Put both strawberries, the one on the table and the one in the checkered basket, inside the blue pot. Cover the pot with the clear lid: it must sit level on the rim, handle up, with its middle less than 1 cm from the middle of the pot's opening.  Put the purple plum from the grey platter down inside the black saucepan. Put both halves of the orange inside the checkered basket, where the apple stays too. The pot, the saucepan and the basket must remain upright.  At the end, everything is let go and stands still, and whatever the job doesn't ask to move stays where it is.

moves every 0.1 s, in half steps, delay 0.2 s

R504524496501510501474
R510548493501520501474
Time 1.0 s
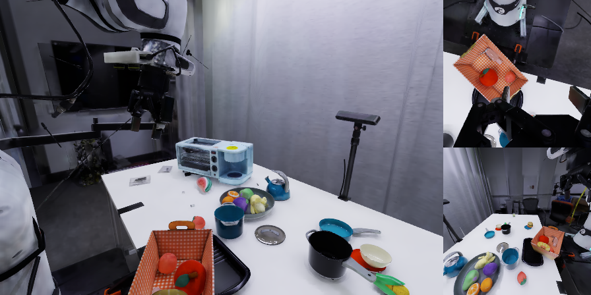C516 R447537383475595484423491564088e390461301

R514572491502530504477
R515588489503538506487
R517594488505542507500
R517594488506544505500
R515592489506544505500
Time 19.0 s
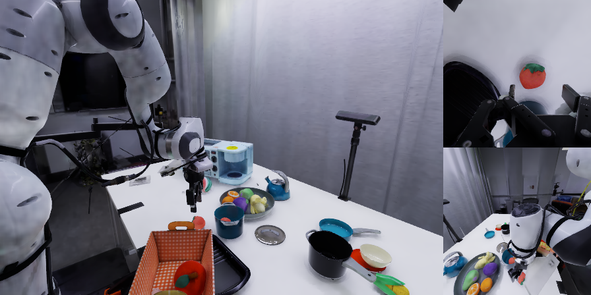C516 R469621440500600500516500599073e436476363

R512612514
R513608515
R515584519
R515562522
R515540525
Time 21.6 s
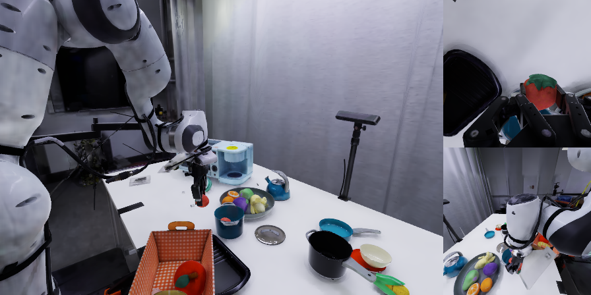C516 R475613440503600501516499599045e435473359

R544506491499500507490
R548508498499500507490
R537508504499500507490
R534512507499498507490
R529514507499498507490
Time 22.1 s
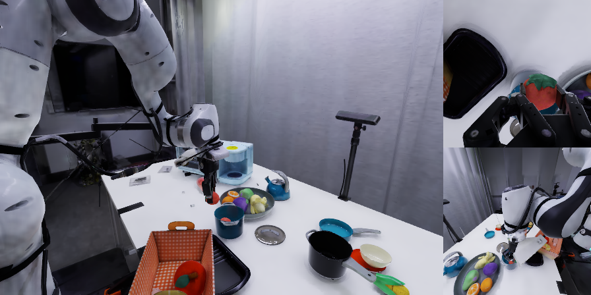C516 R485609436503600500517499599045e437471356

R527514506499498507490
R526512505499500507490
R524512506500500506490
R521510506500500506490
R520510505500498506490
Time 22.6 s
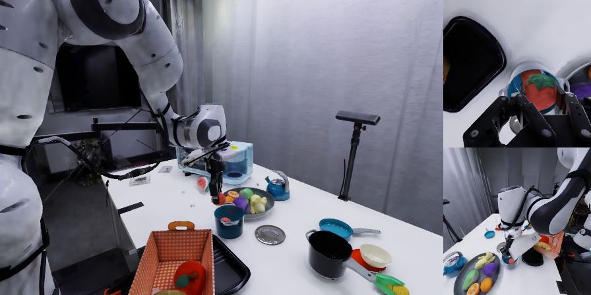C516 R491610435503600500516500599045e439473356

R520510505500498506490
R516510506499498507490
R509510508499500507490
R505510510499500507490
R502510510500500506490
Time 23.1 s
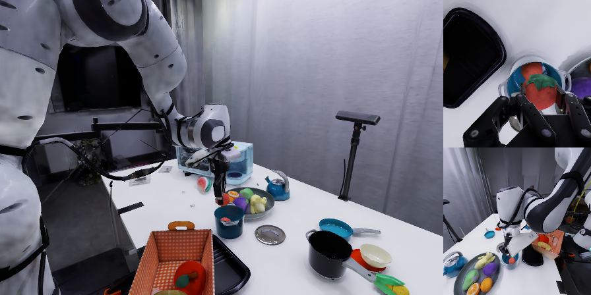C516 R494610435503600500516500599045e440473356

R500510508500500506490
R500510508500500506490
R502508507
R502506507
R502504504
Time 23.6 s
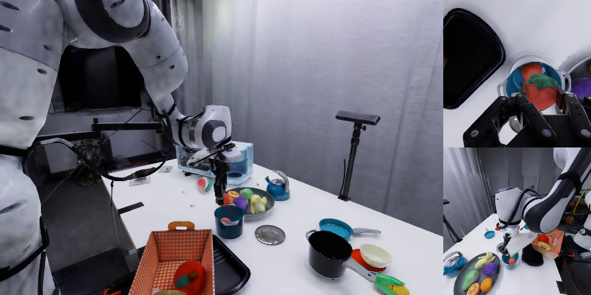C516 R494611435501600500516500599045e441474357

hold
hold
hold
R499496499
R499496499
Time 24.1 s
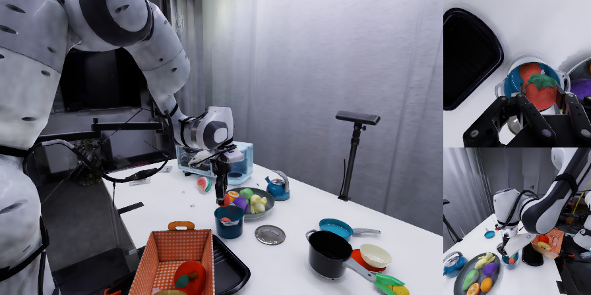C516 R495612436500600500516500599045e442475358

R499496499
R499496499
R499498499
R499498499
R511500494500504500490
R524502492500510500490
R542520490500518500490
R555538494500522500490
R555562499500526500490
R551580504500528500490
R541592508501522501490
R533598511503516500490
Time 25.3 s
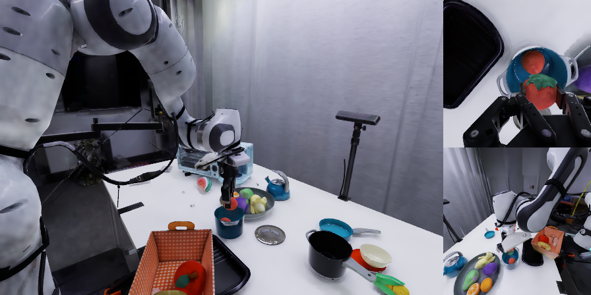C516 R501615433500600499525501597045e444477360

R525590512504510498490
R520580513504508498490
R513556509504506498490
R509534508506506497490
R506520505506506497490
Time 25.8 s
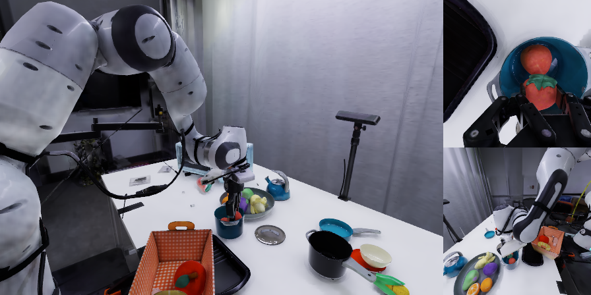C516 R505629432499600498530502595045e450485366

R503514503504506498490
R501512501504506498516
R500510497504506498516
R500510497504506498516
R498508496504506498510
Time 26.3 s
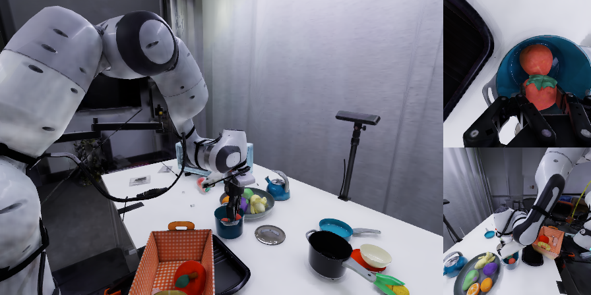C516 R505631433499600498530502595048e451487367

R495484493504506498500
R493458490504506498500
R491418492507494493500
R487386491509482487500
R483382512511474485500
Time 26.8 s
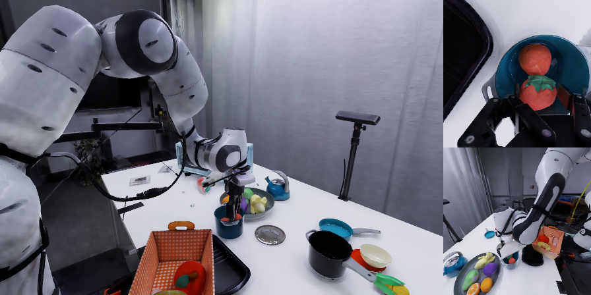C516 R506629433500600499530501595061e450486366

R480394531509470484500
R475432551506470484514
R473470565505470486514
R476500573505470486511
R485514584508470486500
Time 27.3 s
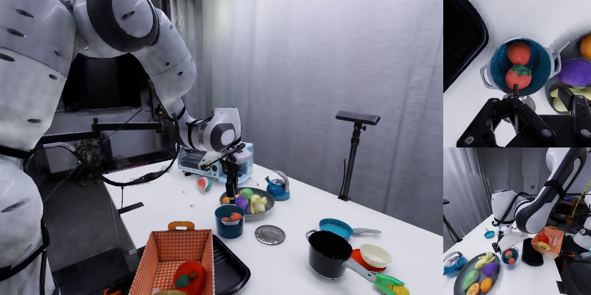C516 R505611440507600506516493598068e444478361

R492522591509472484500
R497528595509472484500
R497530598509472484500
R498530599509472484500
R502524575508478488500
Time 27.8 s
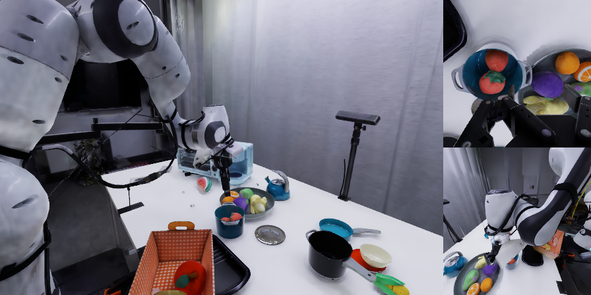C516 R500611454513599511499489599075e442480365

R503526568507480490500
R505524562507482490500
R504524561508482488500
R502522551507486490500
R502528542505490494500
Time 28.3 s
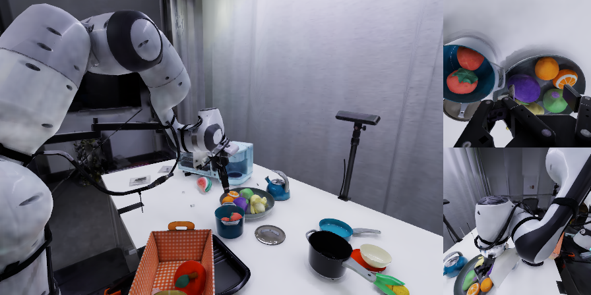C516 R498613467517597516485487598075e442486371

R504530534504492496500
R507530531504494496500
R507528528504494496500
R504528528504496496500
R502526527504496496500
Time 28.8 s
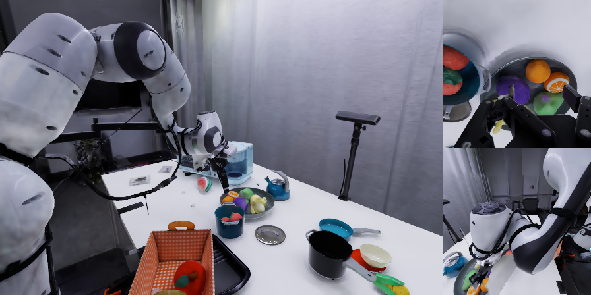C516 R498616471518597517481486597075e442489374

R502526527505496494500
R505524524505496494500
R506520517504498496500
R508516512504498496500
R509512511
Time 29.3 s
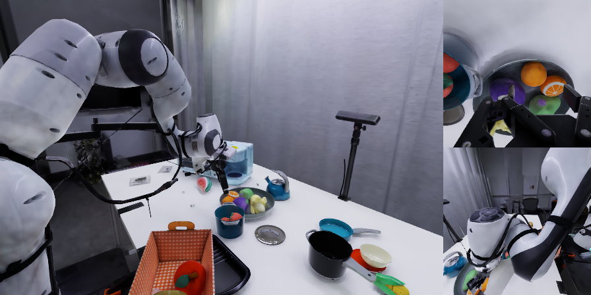C516 R497619474518597518480486597075e443491376

R509510511504498496500
R507510510
R507510507
R504510504
R503506503
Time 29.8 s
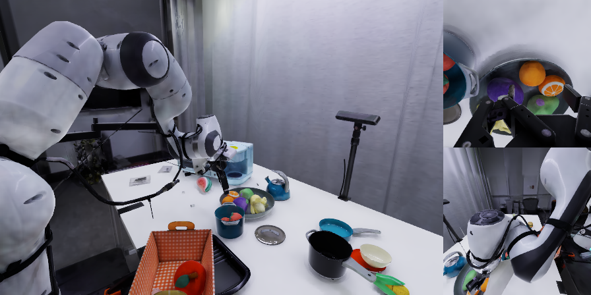C516 R497620475519596519478486596075e443492377

hold
hold
R501496499
hold
R497498497
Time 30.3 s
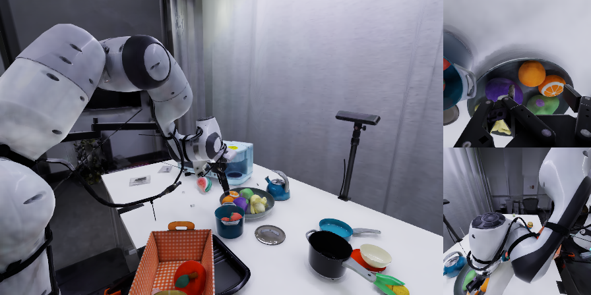C516 R498621476520596520478485596075e443494377

R496498499
R496498499
R496498499
R496498499
R497498497
R497498497
hold
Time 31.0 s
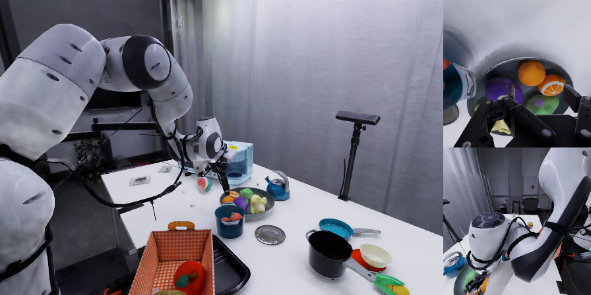C516 R498621476520596520478485596075e443494378

hold
R497506503491510495500
R495514509482520487500
R502538515482518487500
R510560528488510489500
R521582527493504493500
R535596521494502495500
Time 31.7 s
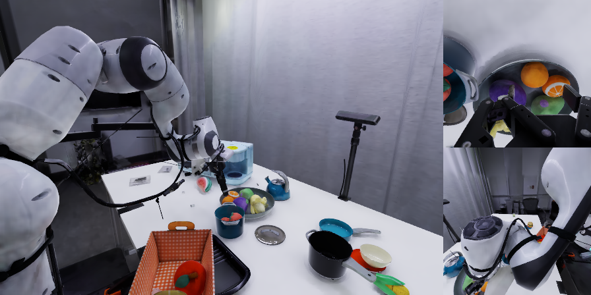C516 R497622476524596513485490598075e441495380

R540590518497502494500
R535580521
R526558524
R522538523
R516522521
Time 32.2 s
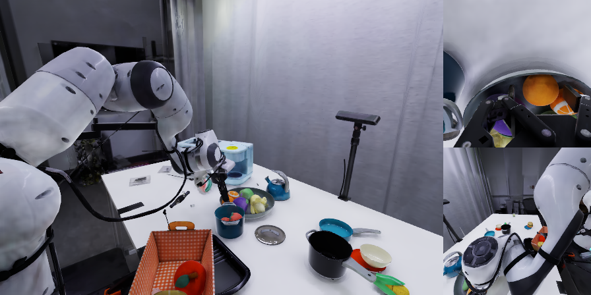C516 R500637477525596510486494599075e442506386

R513514518
R511510515
R510508512
R509508511501500499460
R507506510501500499460
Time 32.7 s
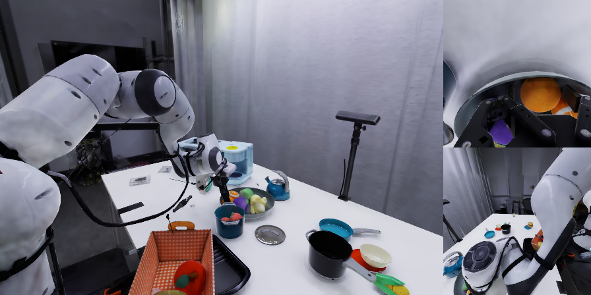C516 R501640479526596510486493599075e443510387

R505506507501500499460
R502504504501500499460
R499502501501500499460
R499500501500500500460
R497502500500500500460
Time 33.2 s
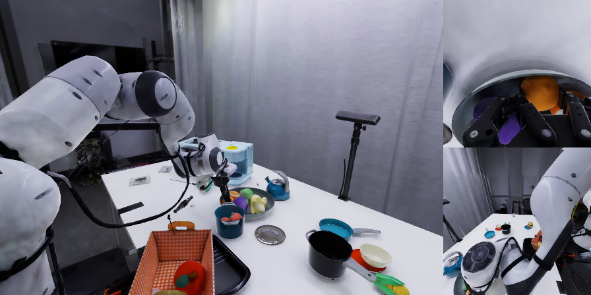C516 R502640479526596511486493599046e443511387

R496502499500500500460
R488474489
R476448478
R465406467497500503490
R453370454492498506490
R442358433488498510490
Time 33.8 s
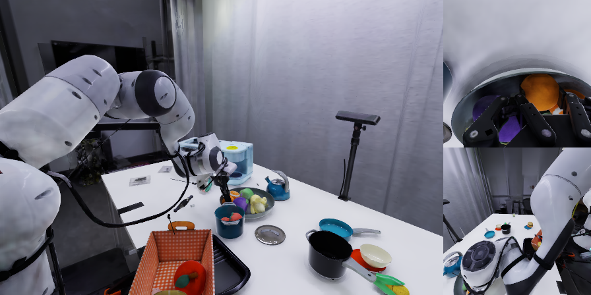C516 R502638480526596511486492599046e443509386

R434358412485498513490
R439400419486496512490
R440430412488496513490
R441452408488496513490
R442464398489494515490
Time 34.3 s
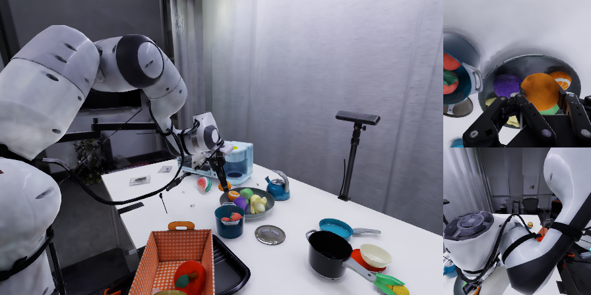C516 R498617474525597508487495599046e439493379

R442466392489494515490
R442462386489494515490
R443460385489496515490
R440458382492496514490
R440458382492496514490
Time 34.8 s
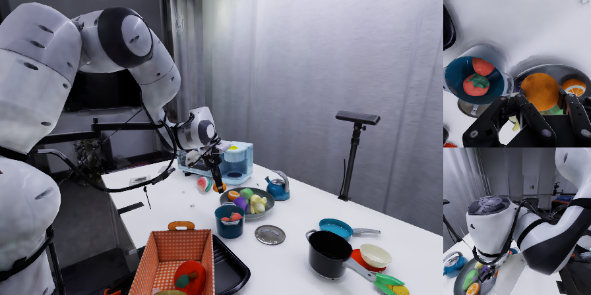C516 R492612459520598503487500599046e436482370

R439458381492494514490
R440456382492494514490
R439456384492494514490
R439456384492494514490
R439458384492496514490
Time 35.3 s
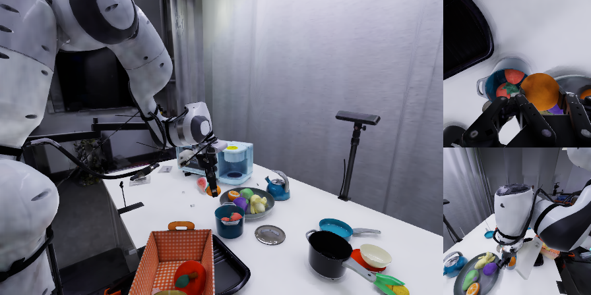C516 R486608444516599499486503599046e433473361

R440458385491496513490
R440458385492496514490
R440458388493494513490
R442458389493494513490
R443458388493494513490
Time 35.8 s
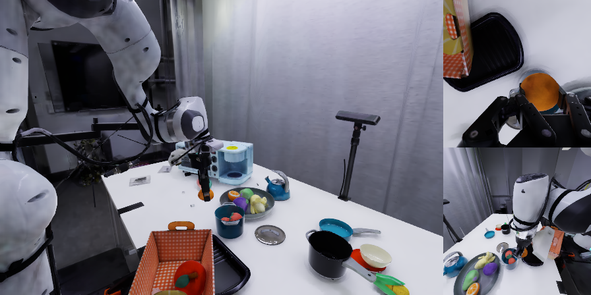C516 R480603427510599494485508599046e429466349

R443458388493496513490
R443458390495496512490
R443458390496496513490
R443460390496496513490
R446462396496496513490
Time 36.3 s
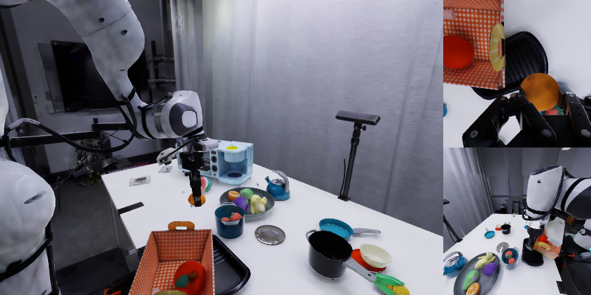C516 R474598410506599489484512598046e423460336

R451464406498496511490
R456468418498496511490
R465474441500496508490
R468478449500496508490
R471482454500496508490
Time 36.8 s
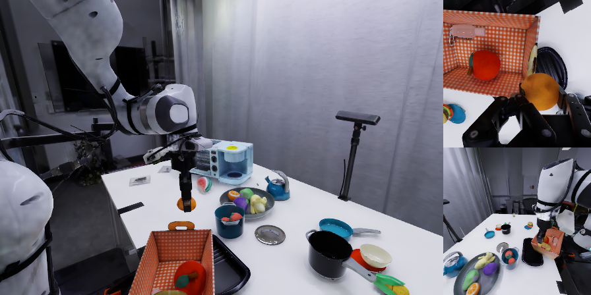C516 R468594395502599485483515597046e417457324

R473484456500496508490
R474484460500496508490
R474484463500496508490
R476484464500496508490
R475484466502496507490
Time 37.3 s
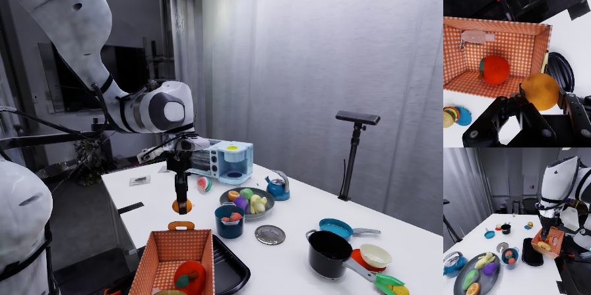C516 R466592390501599484483516597046e414457319

R476486467502496507490
R478486471502498507490
R481488477502498507490
R482490481502498507490
R484492482502496507490
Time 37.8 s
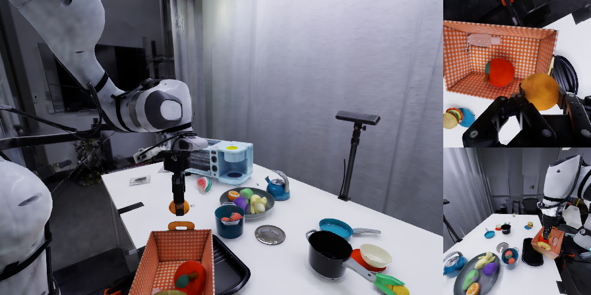C516 R465591387500599483482516597046e413457316

R482492484502496507490
R484492485502496507490
R487492488503498506490
R491492492
R494496495
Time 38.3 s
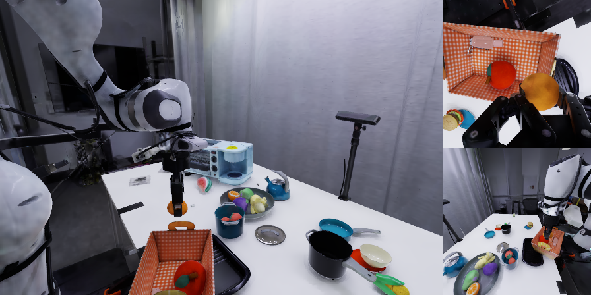C516 R464591385498599483481516597046e412457314

hold
hold
hold
R503502503
R503502503
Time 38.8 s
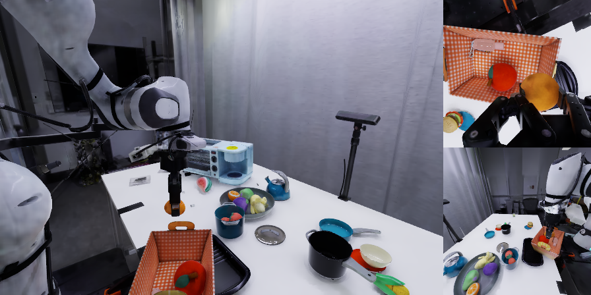C516 R462590384497599485480515597046e410457312

R503502503
R503502503
R503502503
R503502503
R503502503
R498496493
R495492485497500500490
R489512471496498502490
R484530458
R480550448497496503490
R479562446
R482570448500494500490
R484574450
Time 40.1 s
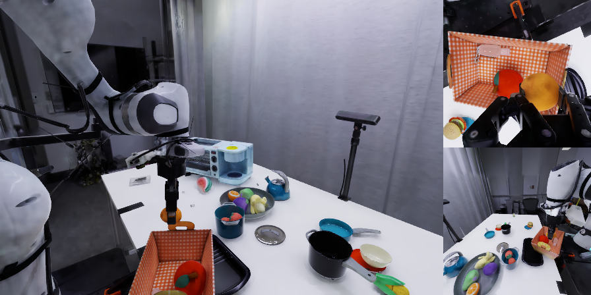C516 R460594379495598482480517597046e410457312

R487578455499494499490
R490582458497494500490
R494586465499494499490
R497590470499494499490
R501594479497494497490
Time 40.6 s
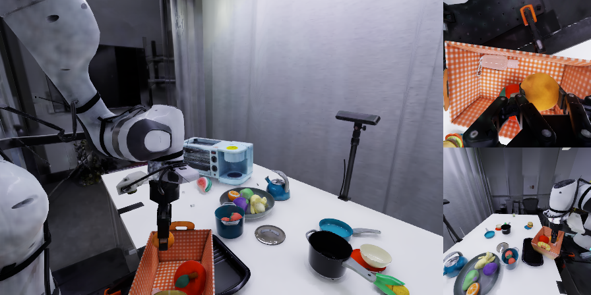C516 R456606370492598481479517596046e413457316

R501596484497494497490
R504590493
R503582497
R503558500
R506538503
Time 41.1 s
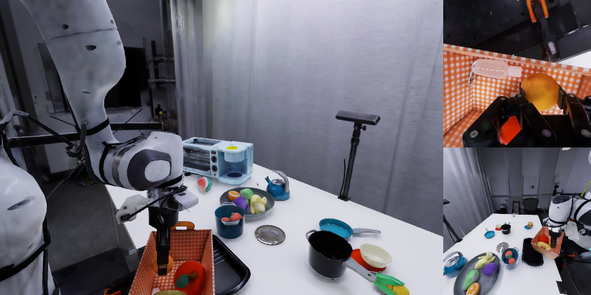C516 R455621366493598480476518596046e423459330

R506520505
R507510507
R506504505503502494518
R504502504503502494518
R503500503501502496518
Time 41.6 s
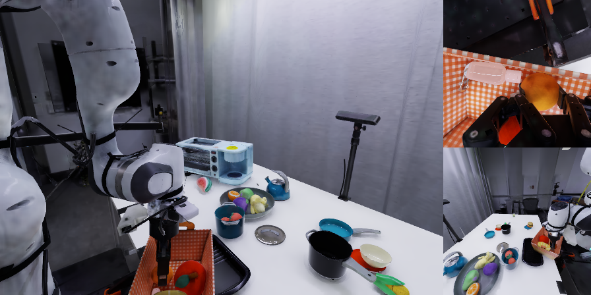C516 R454627366492597479476519595046e428461338

R501500501501500496512
R503472506
R503446511
R505402518
R504366525
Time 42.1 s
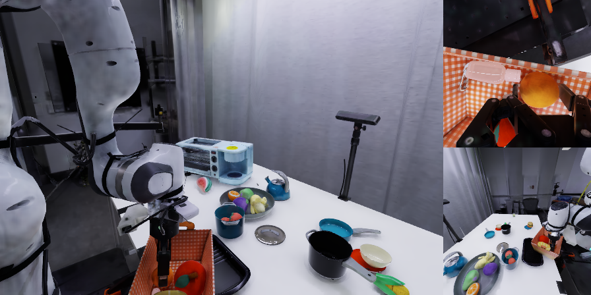C516 R455627366492598479476519595064e427461336

R503340532
R499328534506498497500
R500336541506498497500
R502348548506498497500
R511392562504492496500
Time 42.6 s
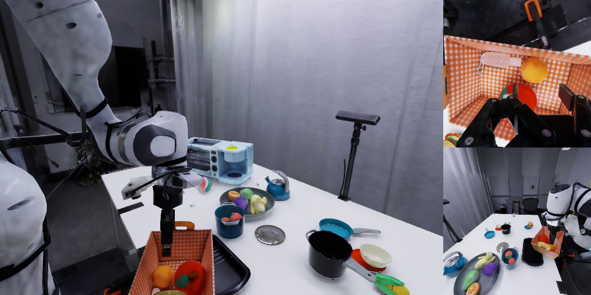C516 R458606370493597478478520595064e415457319

R521430574504486496500
R529476581501482496522
R533506585498482496522
R524518566497486497519
R531530572498484496510
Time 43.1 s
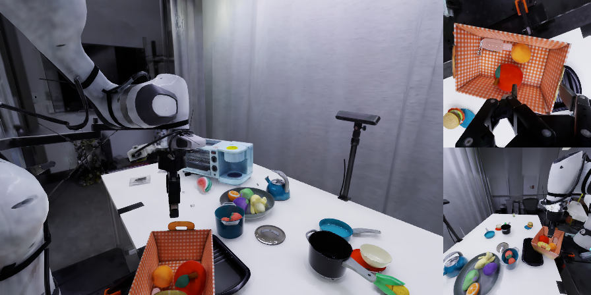C516 R463588382497598482473516595077e409457311

R536534579498482493500
R543536589500480492500
R546536594498478490500
R549538597500478489500
R551540598500476489500
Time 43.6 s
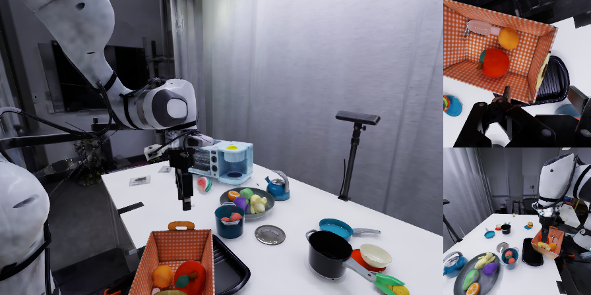C516 R468591393500598483466516593086e415457322

R551540598500476489500
R551540598501476490500
R551540598501476490500
R549540600501476490500
R549540600500476489500
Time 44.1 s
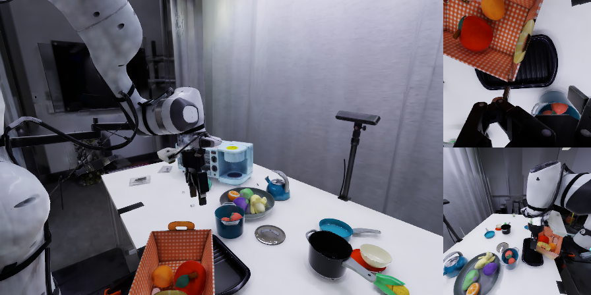C516 R477597408507599484456517588086e424460336

R548540601500476489500
R547540603501476490500
R547540603502476489500
R547540603502478489500
R545540602502478489500
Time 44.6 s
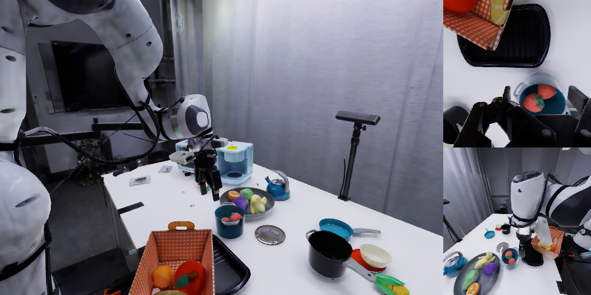C516 R485602422513598486447519583086e431466349

R545540602502476489500
R545540602502476489500
R545540604502476489500
R545540604502476489500
R545540604502476489500
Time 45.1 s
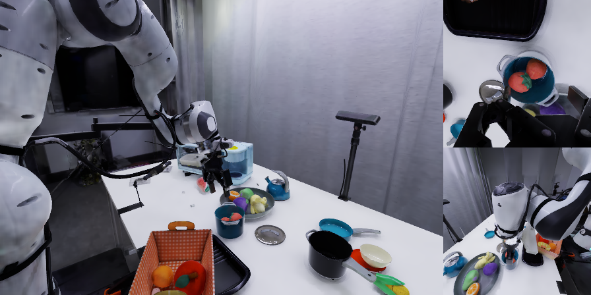C516 R494608437518598489439520576086e437474360

R545542604502476489500
R532532581502482491500
R530532577502482491500
R526528573502482491500
R524524571502482491500
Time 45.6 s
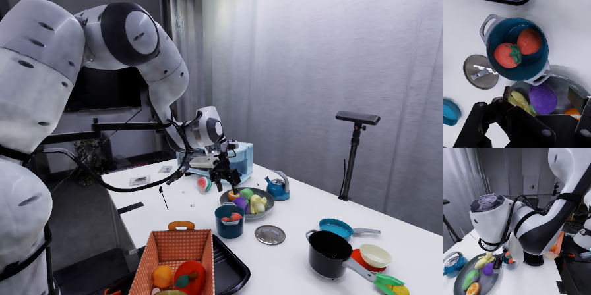C516 R502613451523597493432521570086e441483369

R515520557501486493500
R512520552501488493500
R510518548501488493500
R509516544501488493500
R507514542501490493500
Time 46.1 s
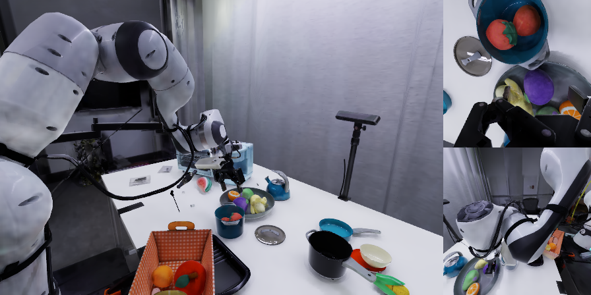C516 R506616459525597495428522566086e444489373

R506514538501490493500
R504514537501490493500
R503514535500490494500
R503514535500490494500
R501512531500492494500
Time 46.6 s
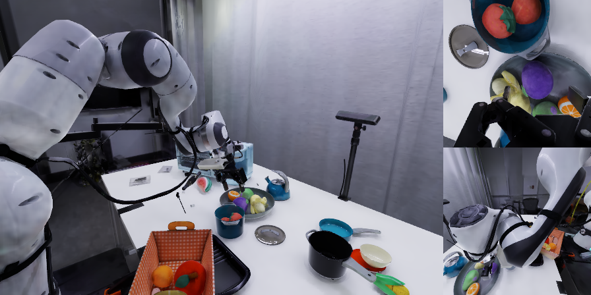C516 R508617463527596496427523564086e445492375

R497510524500492494500
R495508520500494494500
R492506517500494494500
R492506517500494494500
R492506517500494494500
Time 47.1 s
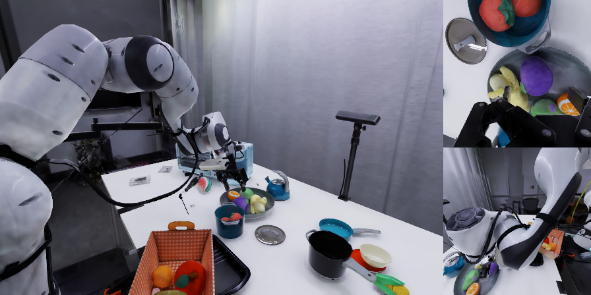C516 R510618465527596497426523563086e446494377

R492506514
R496506510
R500502506
hold
hold
